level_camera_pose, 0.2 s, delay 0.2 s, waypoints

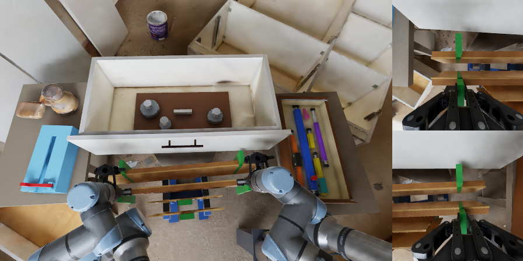R 242 873 112, -1 99 11, 100 0 8, 18. L -292 874 64, -1 99 10, 100 0 9, 18. Camera 1476, 2 93 37, 100 -2 0
R561718278499599511600500508018 L427719266499599510600500509018

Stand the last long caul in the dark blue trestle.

R560720278499599511600500508000 L427720266499599510600500508000
